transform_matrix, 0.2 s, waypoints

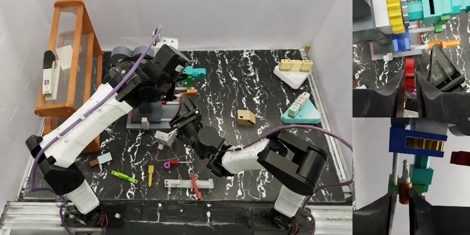R 325 6 215, 84 53 10, -16 8 98, 17. L 296 59 312, 75 -7 -66, -12 -99 -3, 12. Camera -172 -4 921, 52 4 -85, 2 -100 -4
right matrix: -0.512 -0.162 0.844 0.325 0.846 0.078 0.528 0.006 -0.151 0.984 0.097 0.215; gripper: 0.017
left matrix: 0.654 -0.115 0.747 0.296 -0.099 -0.993 -0.066 0.059 0.750 -0.031 -0.661 0.312; gripper: 0.012

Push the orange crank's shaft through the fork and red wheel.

right matrix: -0.475 -0.263 0.840 0.330 0.872 -0.008 0.490 0.002 -0.122 0.965 0.233 0.251; gripper: 0.000
left matrix: 0.693 -0.054 0.719 0.300 -0.060 -0.998 -0.017 0.069 0.719 -0.031 -0.695 0.308; gripper: 0.000
